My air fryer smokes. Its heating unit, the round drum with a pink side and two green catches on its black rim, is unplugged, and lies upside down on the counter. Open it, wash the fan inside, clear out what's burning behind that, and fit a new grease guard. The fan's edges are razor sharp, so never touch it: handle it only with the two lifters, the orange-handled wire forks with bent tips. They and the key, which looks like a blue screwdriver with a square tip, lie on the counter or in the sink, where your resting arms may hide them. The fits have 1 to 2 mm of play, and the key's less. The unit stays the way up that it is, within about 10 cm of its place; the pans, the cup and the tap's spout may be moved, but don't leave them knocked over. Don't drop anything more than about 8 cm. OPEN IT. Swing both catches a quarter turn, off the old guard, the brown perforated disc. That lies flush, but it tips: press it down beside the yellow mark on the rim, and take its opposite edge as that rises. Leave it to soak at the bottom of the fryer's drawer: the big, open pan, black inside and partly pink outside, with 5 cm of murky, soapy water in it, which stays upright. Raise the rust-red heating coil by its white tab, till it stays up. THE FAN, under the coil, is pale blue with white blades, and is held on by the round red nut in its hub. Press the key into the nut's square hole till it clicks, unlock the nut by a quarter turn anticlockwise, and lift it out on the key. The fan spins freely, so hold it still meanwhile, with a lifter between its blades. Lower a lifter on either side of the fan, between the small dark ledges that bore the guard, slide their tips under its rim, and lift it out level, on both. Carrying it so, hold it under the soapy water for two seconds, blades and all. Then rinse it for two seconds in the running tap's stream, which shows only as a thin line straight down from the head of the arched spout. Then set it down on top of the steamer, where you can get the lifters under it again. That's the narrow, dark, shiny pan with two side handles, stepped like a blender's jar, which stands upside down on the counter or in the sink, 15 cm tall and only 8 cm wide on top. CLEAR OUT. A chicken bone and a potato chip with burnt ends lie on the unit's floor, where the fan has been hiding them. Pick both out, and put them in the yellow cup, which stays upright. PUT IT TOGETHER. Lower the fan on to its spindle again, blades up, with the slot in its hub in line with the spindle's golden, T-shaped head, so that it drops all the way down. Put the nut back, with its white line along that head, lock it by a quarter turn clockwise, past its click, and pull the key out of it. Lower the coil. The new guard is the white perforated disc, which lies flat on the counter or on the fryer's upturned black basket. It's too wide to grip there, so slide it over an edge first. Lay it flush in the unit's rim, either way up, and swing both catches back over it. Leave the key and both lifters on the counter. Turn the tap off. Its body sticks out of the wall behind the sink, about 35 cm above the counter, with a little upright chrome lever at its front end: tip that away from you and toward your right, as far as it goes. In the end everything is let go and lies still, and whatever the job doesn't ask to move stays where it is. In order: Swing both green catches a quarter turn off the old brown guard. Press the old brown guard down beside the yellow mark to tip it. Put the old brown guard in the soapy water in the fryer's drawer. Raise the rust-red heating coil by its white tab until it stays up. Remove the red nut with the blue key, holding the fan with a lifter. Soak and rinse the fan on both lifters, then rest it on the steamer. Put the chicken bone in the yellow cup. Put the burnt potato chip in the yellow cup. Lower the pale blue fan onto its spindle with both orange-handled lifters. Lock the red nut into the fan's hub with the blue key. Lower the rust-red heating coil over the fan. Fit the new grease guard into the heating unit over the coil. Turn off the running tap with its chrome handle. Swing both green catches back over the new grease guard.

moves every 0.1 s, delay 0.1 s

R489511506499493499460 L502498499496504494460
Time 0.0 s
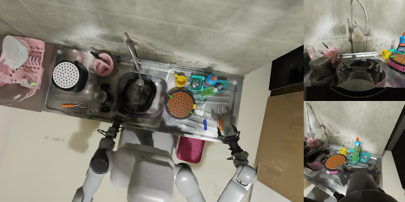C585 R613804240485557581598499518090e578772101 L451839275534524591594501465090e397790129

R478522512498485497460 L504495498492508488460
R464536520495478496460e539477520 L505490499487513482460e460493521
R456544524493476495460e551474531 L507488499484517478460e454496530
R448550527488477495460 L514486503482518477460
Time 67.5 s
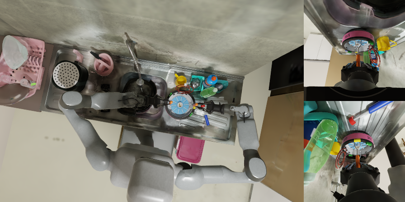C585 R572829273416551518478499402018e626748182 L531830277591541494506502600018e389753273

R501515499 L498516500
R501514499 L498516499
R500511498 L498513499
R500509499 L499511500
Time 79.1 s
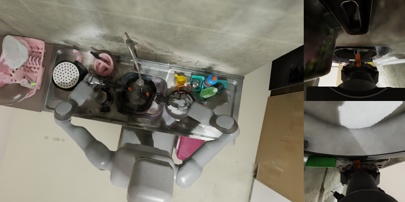C585 R490863296419549531464499407018e604758236 L458863305589541481520501598018e371775254

R501474501500501501490 L502475500e490497489
R501466502 L502469500e488495486
R501462501 L503464500
R500457503 L503460499501501499490
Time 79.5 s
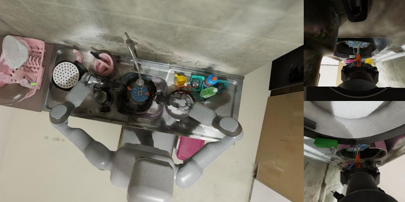C585 R490853296419549532463498407018e606753233 L457854305589540481520502598018e367772250

R500454502501500502490 L503457500
R500453502 L503457500
R501455502 L504458499
R501457502502499500490 L504460499501500499490e490494485
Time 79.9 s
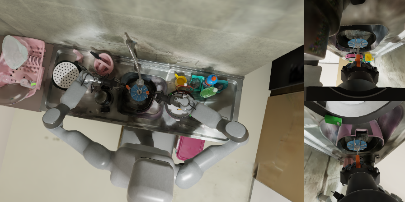C585 R491838296418548532463498407018e610745228 L457838305590540481520502598018e362766245

R501459502502498500490 L504462498501499499490e490495483
R501463502501497501490 L503467496500498499490
R500466503501497501490 L502470495500498499490
R499473504 L501475498501498499490
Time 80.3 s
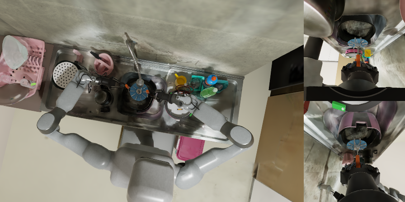C585 R491824296417548529466498406018e612738223 L457825305590540483518502598018e358764239

R498478504501498500490 L500479499
R498487501 L501488499
R499493502 L502494500
R500497501 L502498500
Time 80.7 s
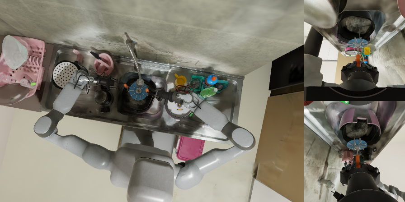C585 R490818297416547528468499405018e612735222 L457819304591539485516501599018e356762236

R499498500 L502498500
L502498500
L501499500
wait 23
R497497496500501500490 L498497496500499500490
R494494493500502500490 L495494493500498500490
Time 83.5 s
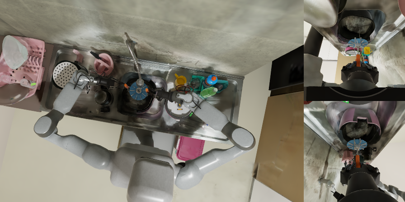C585 R490817297417547528468499405018e612735222 L457818304591539485516501599018e356762235

R490490488 L490491489500497500490
R488489487500501501490 L488489487
R486488488 L486488487500497500490
R485488489 L486488488500497500490
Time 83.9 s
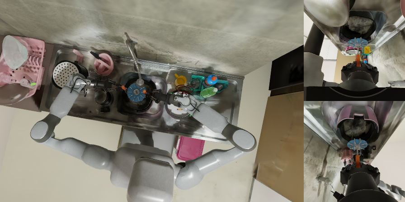C585 R486814293417547530466499406018e612734221 L453815300591539488513501599018e353760228

R484487492 L484488490500496500490
R483488492 L484488491500496500490
R482488494500498500490 L483488491500496500490
R482489495500496500490 L483488492500496500490
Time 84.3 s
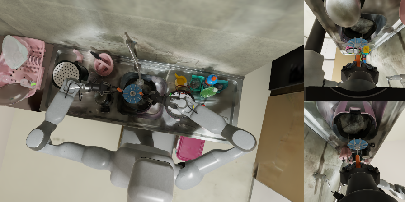C585 R480809291417547530466499406018e611732222 L446810296592539493507501600018e350757219

R482488497501495500490 L483488493500496500490
R483489499501496500490 L483488493500496500490
R482489500500495500490 L483488494500496500490
R482489500500495500490 L483488494500496500490
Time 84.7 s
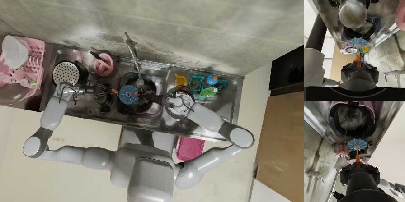C585 R473804290415547525471499404018e607729226 L439806294592539498501501600018e348755210

R482488502500495500490 L483488494500495500490
R482488502500494500490 L483489493500494500490
R481489503501493500490 L483489493500494500490
R481490504501493500490 L483489494500494500490
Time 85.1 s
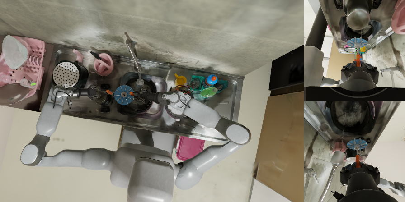C585 R466800290413546518479498402018e602727231 L432801292592539505494501600018e348752200

R480491504500493500490 L482490494500493500490e502487476
R480492503500493500490 L482491493500493500490e503485475
R479494502500493500490 L482494492500493500490
R478495503500493500490 L482496492500493500490
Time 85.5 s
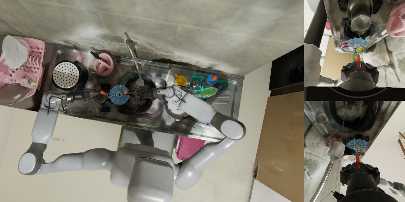C585 R458796291412546510489499401018e596725237 L424797290591539515484501599018e348748191

R477497502500493500490 L481498492499494500490
R477499501500494500490 L481499492499494500490
R476500500500495500490 L480500493499495500490
R476500499500495500490 L479501493500496500490e504487489
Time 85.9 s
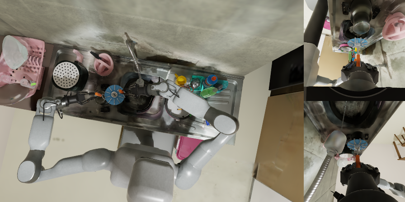C585 R450795292412547502497499400018e588725243 L417795287589539523475501597018e350746183

R476501498499496500490 L479502494500497500490e503487493
R476501497499497500490 L478503495499497500490
R476502496 L478502496
R476502496500498500490 L478503495499498500490
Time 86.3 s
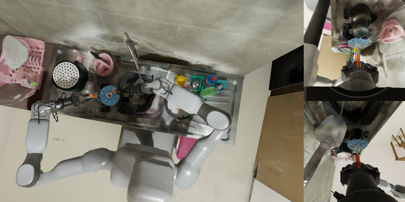C585 R441795292412547498501499400018e581726248 L408796285588539526472501596018e351742179

R476503496500497500490 L478503495500497500490
R476502496 L478503496e502490499
R476502496 L477503496e501489502
R476502495499498501490e486513510 L477503496499499500490
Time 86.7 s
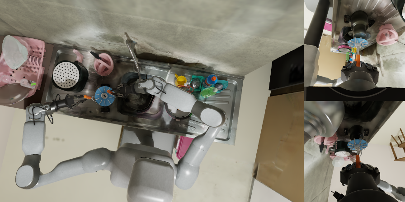C585 R433795291412547497504500400018e574727252 L400796284588538528469500595018e351740178

R480502496e490515509 L481503497
R485502498 L484503497499498500490
R491501498 L491502498
R496501499 L496501499e501495501
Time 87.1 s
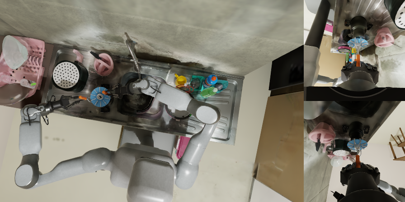C585 R426796291412547495505499400018e570730255 L393797283587539529468501595018e351739179

Le500495502
hold
hold
hold
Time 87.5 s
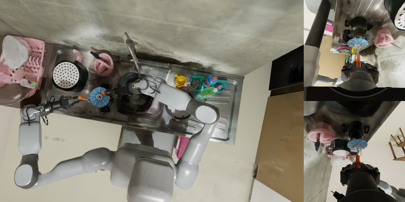C585 R425796290412547495505499400018e569730255 L392797283587539530467501595018e351738179

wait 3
R500504499 L500505499
R501508499 L501509499
R501513498 L501513498
R501516498 L502515498
R501514498e503516503 L501514498
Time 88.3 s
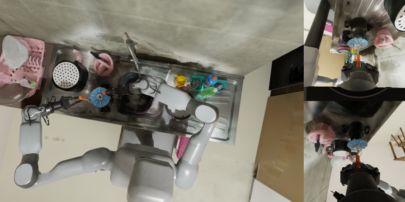C585 R426799291412546495505499400018e570732256 L392800283587538530467501594018e351738179

R501511498e504517503 L501511499
R500507499 L500509499
R501507500 L501509499
R501506501 L501508499
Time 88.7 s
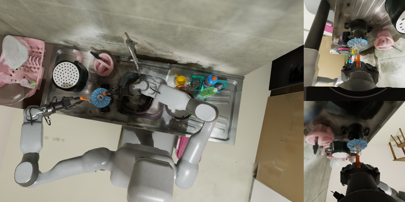C585 R425803290412546494506499400018e570737257 L393804282587538530467501594018e351739181

R501506501 L500506499
R507504502e508510499 L495504497
R513504503e513510497 L489504495
R517502504 L486503495
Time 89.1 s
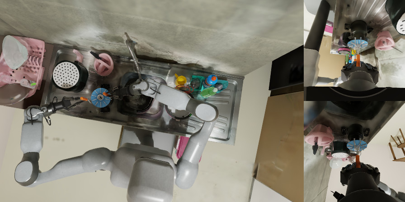C585 R426804290412546494506499400018e571738257 L392805282588538530468501595018e351739181

R517502504 L486502496
R511502502 L492501498
R506502501 L497501500
R503502500
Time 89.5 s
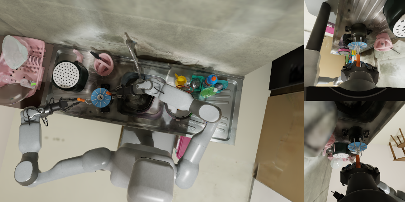C585 R430804291411546495505498400018e575740255 L388805281587539530467501594018e351739181

R502501501
R502501501
R502502501
R502502501
R502501501
hold
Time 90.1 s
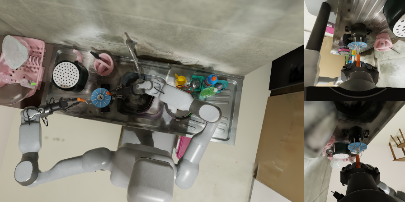C585 R431804291412546495505499400018e575739255 L388805281587538530467501594018e351739181

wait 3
R505487500
R510474500
R518472499495504500490
R525480496490508500490
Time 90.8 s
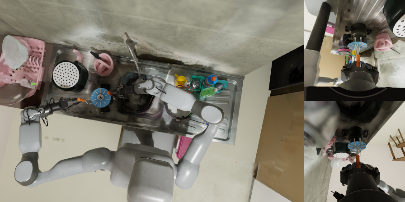C585 R434799290412547494505497400018e578737253 L388805281587538530467501595018e351739181

R535501488481516499490
R541516483475522498490
R545525477471523498490
R546527477470524499490
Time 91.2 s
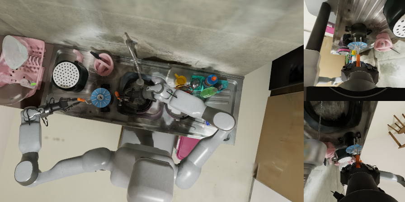C585 R447800285412548502480469407018e592737244 L388805281587538530467501595018e351739181

R548525477471525500490
R549523475471524500490
R549522475470524500490
R549520476470525501490
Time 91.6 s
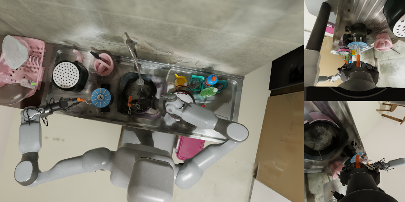C585 R465810276415551512453436440018e608743229 L388805281587538530467501595018e351739181

R550519475470524502490
R550517476470524503490
R551516478470524502490
R551515477470524502490
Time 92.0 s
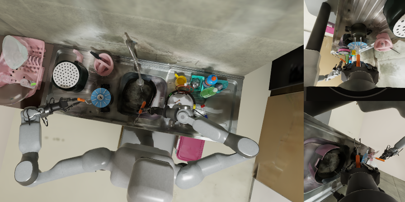C585 R484818266418555517443419491018e620746207 L388805281587538530467501595018e351739181

R550515478470524503490
R550516477470524503490
R551517478470524501490
R550517479470524500490
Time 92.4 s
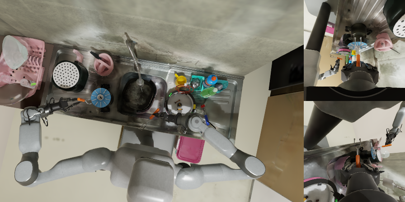C585 R503825256423561517451425544018e626750183 L388805281587538530467501595018e351739181

R548520480471526499490
R547523480472526498490
R545527479474527497490
R544530481475528496490
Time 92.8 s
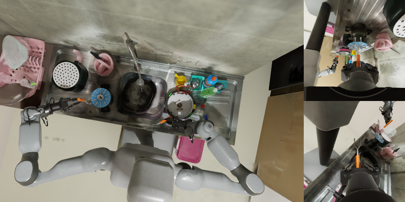C585 R523834247431570516473454584018e625757161 L388805281587538530467501595018e351739181

R540534480476530495490
R538537480477530493490
R534539480480530493490
R531540481482530494490
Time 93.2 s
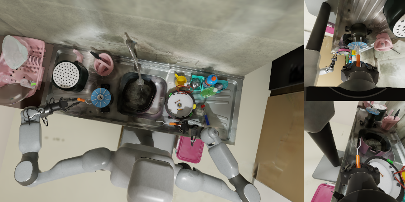C585 R540849240445582518511485598018e621761147 L388805281587538530467501595018e351739181

R523536483486524496490
R516531486490518497490
R510527491494511498490
R504525493497505500490
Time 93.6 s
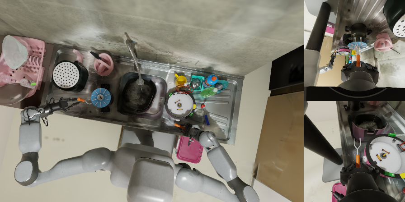C585 R549862236456588520541499591018e620760144 L388805281587538530467501595018e351739181

R501522496
R500521496e507492520
R499513497e506493515
R499506495
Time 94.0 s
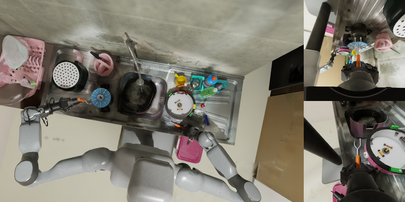C585 R550870235457588521544501590018e621759148 L388805281587538530467501595018e351739181

R499501498
hold
hold
R500501499499500500515
R500500499499500500515
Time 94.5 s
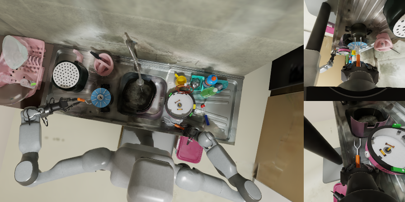C585 R550870234457588520544501590018e622758149 L388805281587538530467501595018e351739181

R500500500500500500513
R500501500500500500505
hold
hold
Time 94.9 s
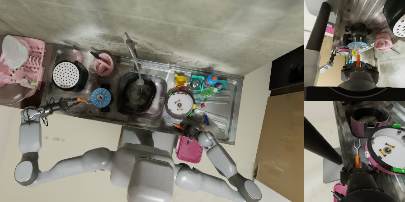C585 R550870235457588520544501590032e622758148 L388805281587538530467501595018e351739181

hold
R502488499
R504475498
R511460505504494499500
R518452509506488498500
R518452527509479499500
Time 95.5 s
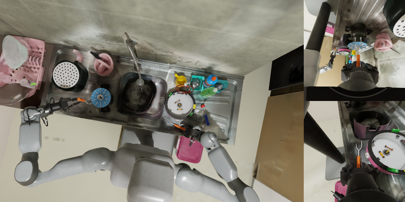C585 R552860233456588516537502593032e620759144 L388805281587538530467501595018e351739181

R513456541510471500500
R502471555507470498500
R489483563504473496500
R482495564502473490500
